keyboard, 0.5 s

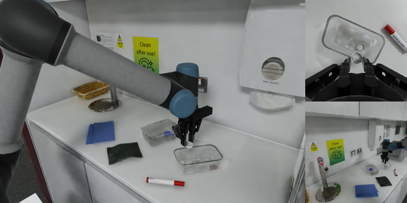R 122 474 672, 3 100 -1, -84 2 -55, 29. Camera 573, -1 41 91, 100 3 0

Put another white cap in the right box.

> d1 s2 x29
